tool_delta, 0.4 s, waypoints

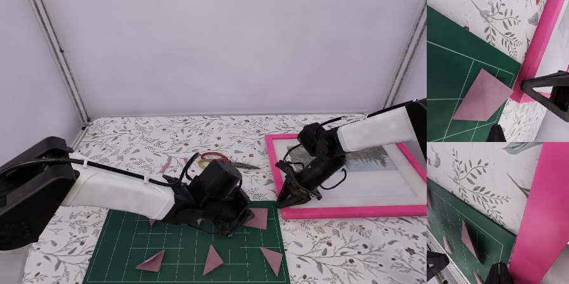R 148 608 468, -65 75 -15, 74 66 10, 0. L 65 586 424, 64 68 36, 59 -73 34, 0. Camera 635, -3 64 77, 100 5 0

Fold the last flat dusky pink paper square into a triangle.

R505488494506501498500 L505482499506500500500
